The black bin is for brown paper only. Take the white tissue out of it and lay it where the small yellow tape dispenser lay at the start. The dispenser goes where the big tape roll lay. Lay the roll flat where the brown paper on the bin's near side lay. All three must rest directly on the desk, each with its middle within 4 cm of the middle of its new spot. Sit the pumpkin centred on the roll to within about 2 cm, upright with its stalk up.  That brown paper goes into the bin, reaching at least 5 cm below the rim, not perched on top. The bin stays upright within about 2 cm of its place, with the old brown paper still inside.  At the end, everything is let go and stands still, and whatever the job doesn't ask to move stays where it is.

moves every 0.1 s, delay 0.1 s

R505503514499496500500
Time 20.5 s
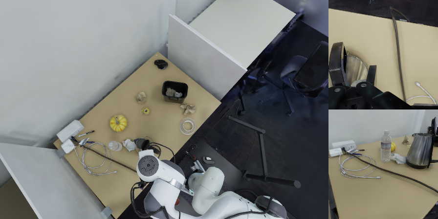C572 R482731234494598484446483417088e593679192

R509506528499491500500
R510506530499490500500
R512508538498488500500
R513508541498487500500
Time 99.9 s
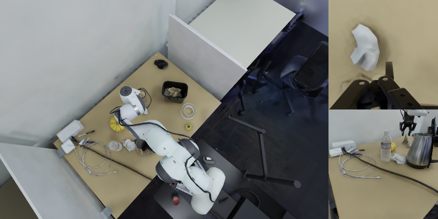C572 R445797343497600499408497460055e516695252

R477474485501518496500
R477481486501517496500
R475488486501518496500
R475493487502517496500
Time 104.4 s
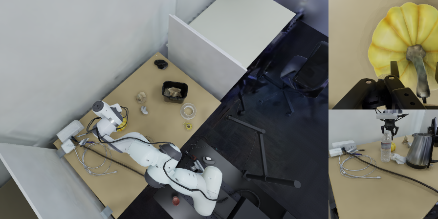C572 R412803324503600499403503522045e499710247

R497506503500497502500
R497503503500497503500
R496501503501497503500
R496501503500497503500
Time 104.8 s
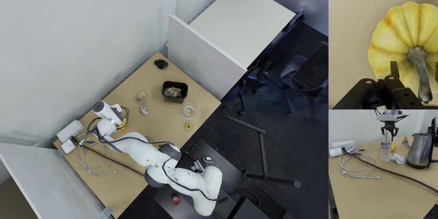C572 R412805324503600499403503522045e499711247

R497501502500497503500
R498501501500498502460
R500501501500499501460
R501501499500500501460
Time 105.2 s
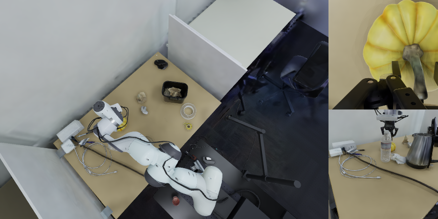C572 R411805325501600500402501520042e499711248

R501501499500500500467
R502500498500500500478
R502500498500500500487
R501500498500500500488
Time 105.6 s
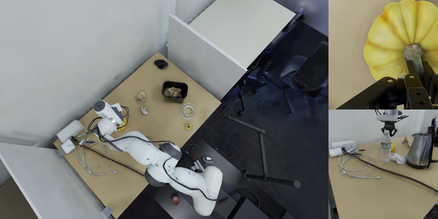C572 R411805325500600500402500520012e499711248

R501500498500500500488
R501500498
R501500498
R501500498
R501500498
R501500498
R501500498
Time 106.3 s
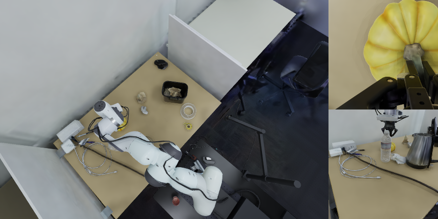C572 R411805325500600500402500520012e499710248

R501500498
R502484499500499499490
R503468500500497499490
R518452505500494499490
R533437512500490499490
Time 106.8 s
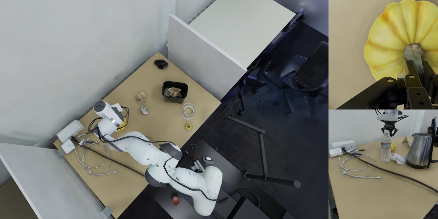C572 R411804324500600500402500519012e500709247

R547441514501490499490
R557451513501491499490
R561464509500491499490
R548476504500493499490
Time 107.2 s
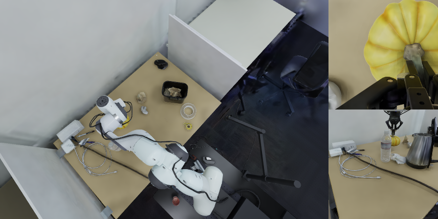C572 R421791327500600499400500509012e506700246

R545482503501493499490
R545484502503493500490
R549484503503492500490
R541483504503494500490
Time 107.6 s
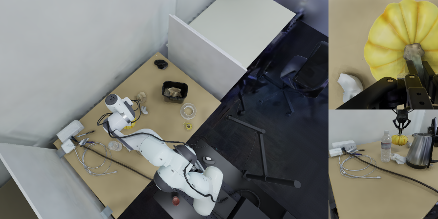C572 R434790326501600497400501502012e514692244

R544482503503494500490
R545482503503494501490
R550483503503493501490
R541483505503494501490
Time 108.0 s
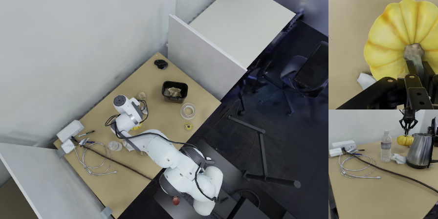C572 R445790325501600497400501496012e521686241

R543482505503494501490
R545482505503494501490
R549483505503493501490
R540483506503494501490
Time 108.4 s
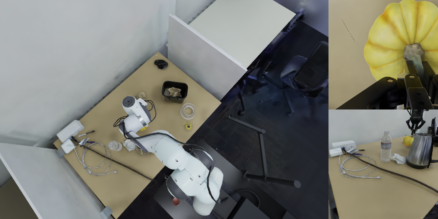C572 R458790323502600497401501489012e528681238

R542483506504494501490
R543483506504494502490
R548484507504493502490
R540483508503495501490
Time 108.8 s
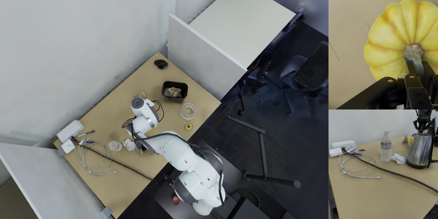C572 R469790321502600497402501482012e536677236

R542483509503494501490
R543483510504494501490
R548484511504493502490
R539484511504495502490
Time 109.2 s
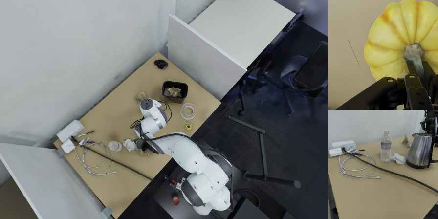C572 R481790320502600497403501476012e543674233

R541483512503494502490
R543483513504494501490
R548483515504493501490
R540484516504495501490
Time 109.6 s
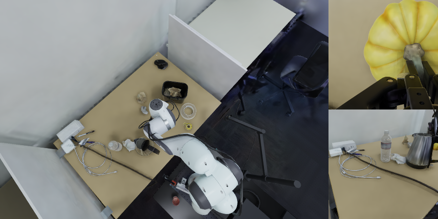C572 R493791319502600497405500469012e550672231

R541484517504495501490
R543484519504494501490
R548484520504493501490
R540484520504495501490
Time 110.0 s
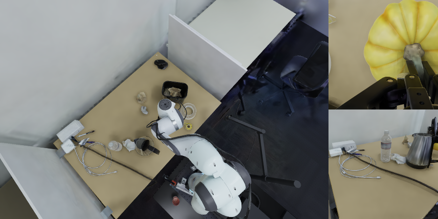C572 R505791320502600497407500463012e556671228

R541484523504495501490
R543484525504494501490
R548484528504493501490
R540484527504495501490
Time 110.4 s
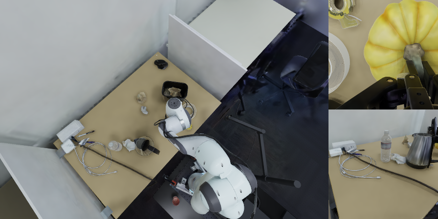C572 R516791321501600497410499457012e560671227

R541484531504495500490
R541485534504495500490
R546486538504494500490
R539485536504495500490
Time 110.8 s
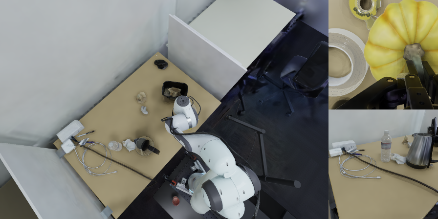C572 R526792325500600497413498451012e563671227

R539486542504495499490
R537487548504495499490
R539488555504494499490
R532488551503496499490
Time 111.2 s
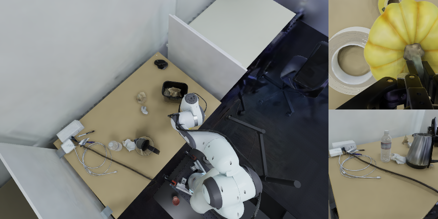C572 R536792329499600497417498445012e563671228

R530490554503496498490
R526490554503497498490
R524490554503497498490
R521489549503498498490
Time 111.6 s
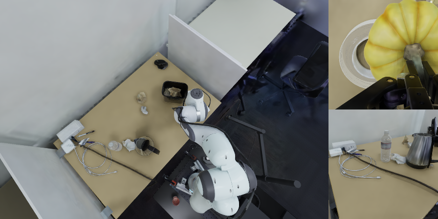C572 R543793337499600498420498440012e559672233

R518493544502498498490
R515496539502499498490
R512496535
R511496531
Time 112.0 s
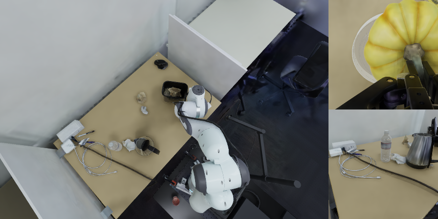C572 R546795343499600498422498438012e555674238

R509495529503501499490
R508494528504501499490
R508494527504501499490
R509496526504501499490
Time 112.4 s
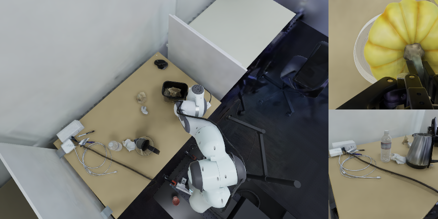C572 R546797344500600497422498437012e552675240

R509499526504501499490
R509499525503501499490
R509499525503501499490
R509499525503501498490
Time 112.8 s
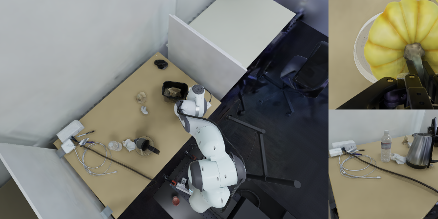C572 R546797344499600497422498437012e552675241

R509499524503501498490
R509499524503501498490
R509499524503501498490
R509499524503501498490
R509499524503501498490
R508493523503501498490
R507487523503501498490
R507487523503501498490
R507487523503501498490
R507487523503501498490
R507487523503501498490
R507487521503501498490
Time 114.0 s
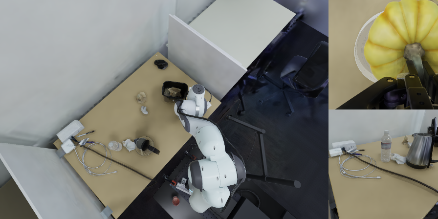C572 R547797345499600498422498437012e552675241

R506489517502501499490
R504491511
R502495504
R500498499
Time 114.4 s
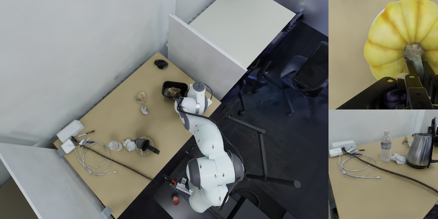C572 R548794350500600501422501438012e551676242

R499499497
R499500497
R499500498
hold
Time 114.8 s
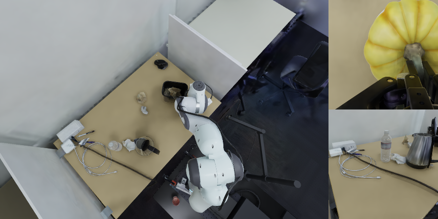C572 R548794350501600500422500438012e550676243

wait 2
R499502499
R499505499
R499506499
R499509499
R500511499
R500510499
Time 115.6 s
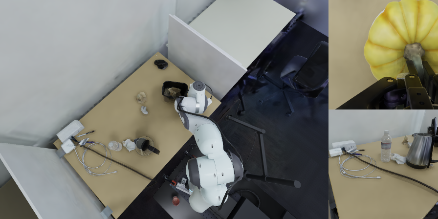C572 R548795350500600499422500438012e550676243

R500508500
R500506501
R500504501
R500504501
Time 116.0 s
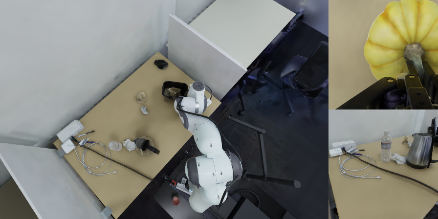C572 R548796350501600498422499437012e549676244

R500504501
R500504501
R500503501
R499502500
hold
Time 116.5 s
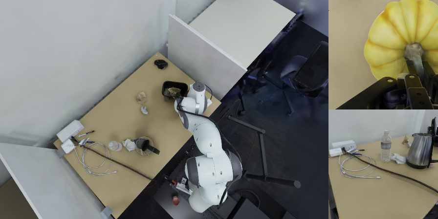C572 R548797350500600500422500438012e549676244

hold
hold
R499500499500500500530
R499500499500500500530
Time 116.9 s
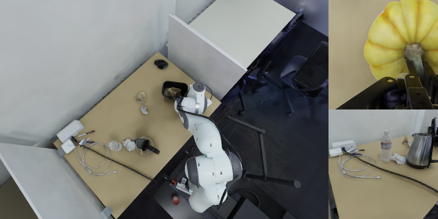C572 R548797350500600500422500438012e549676244

R499499499500500500530
R500498498500501500520
R501484498500501500511
R501470498
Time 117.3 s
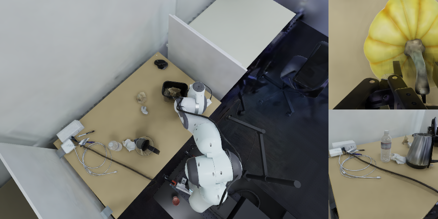C572 R548797351500600501422500437041e550676243

R502450497499501499517
R503434495498501498517
R504424494498502498540
R505420493498502498534
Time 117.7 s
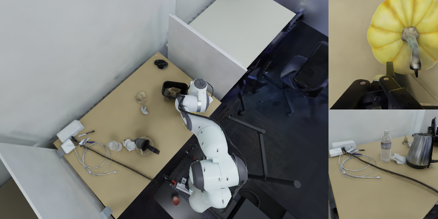C572 R547784352498600502423500436058e554674239

R505444492498502497525
R505468492497502496516
R504490493497503495507
R504502494496503495500
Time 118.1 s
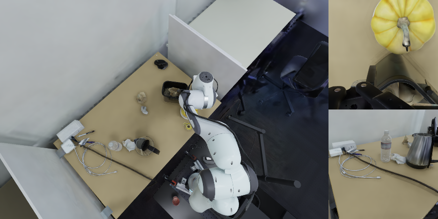C572 R547766351495600503423498436087e561672233

R504505496497503494500
R505505496497502494500
R504504498498502495500
R503502499498502497500
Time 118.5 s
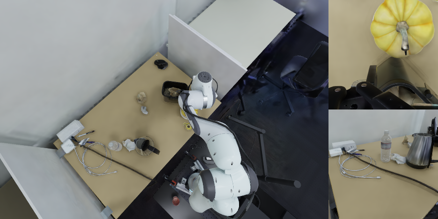C572 R547767350498600501422500437087e561672232

R503500501
R503499502
R503498502
R501498501
